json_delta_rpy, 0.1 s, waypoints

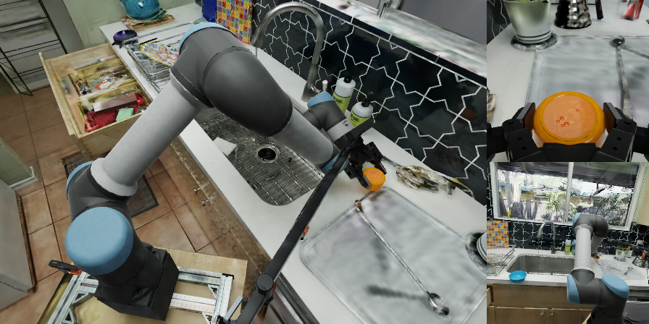R 360 -630 74, -63 -64 -43, -72 70 0, 67. Camera -179 -315 734, 63 10 -77, 15 -99 0

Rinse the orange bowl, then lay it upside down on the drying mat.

{"arm": {"position": {"x": -35.3, "y": -48.0, "z": -23.4}, "rotation": {"roll": 0.0, "pitch": 0.2, "yaw": -1.2}, "grip": 0.32}}
